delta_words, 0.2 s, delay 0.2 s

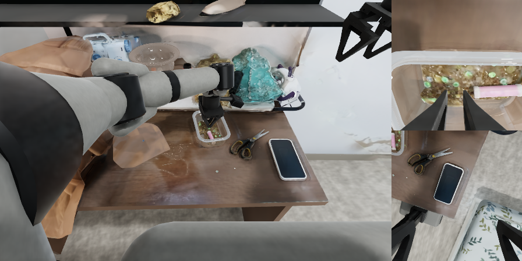R 354 188 416, -15 98 13, 93 9 35, 89. L 52 487 506, 0 100 2, 19 2 -98, 17. Base. Camera 527, 0 72 69, 100 -1 0

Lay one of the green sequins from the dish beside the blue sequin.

R right 0 tipaway 0 L right 1 down 11 away 1 tipaway 0 open 1 B500500500
